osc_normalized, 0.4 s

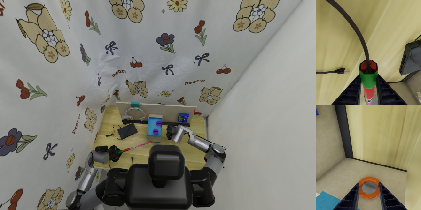R 442 -75 127, 42 15 -89, -91 4 -42, 34. L 271 307 83, 35 -26 -90, 90 34 25, 26. Camera -82 22 1413, 52 -1 -85, 2 -100 2

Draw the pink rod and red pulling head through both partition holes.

[-0.001, 0.007, 0.000, 0.000, 0.000, 0.000, 0.34, -0.045, 0.283, 0.025, 0.118, -0.193, 0.077, 1.00]
